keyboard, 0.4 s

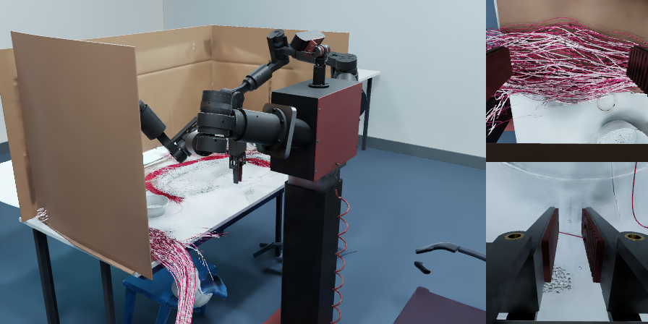R -24 814 2014, 0 100 0, 52 0 86, 19. L -388 655 1479, -1 100 -3, -82 1 58, 86. Camera 848, 0 34 94, 100 0 0

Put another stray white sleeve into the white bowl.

R> d1 f13 s1 x5
